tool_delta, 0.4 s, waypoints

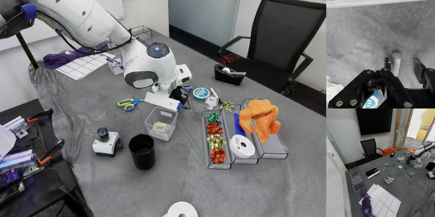R 28 596 684, 17 93 33, -87 -1 49, 40. Camera 617, -3 68 74, 100 5 0

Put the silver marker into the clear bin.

R496495509501499499499
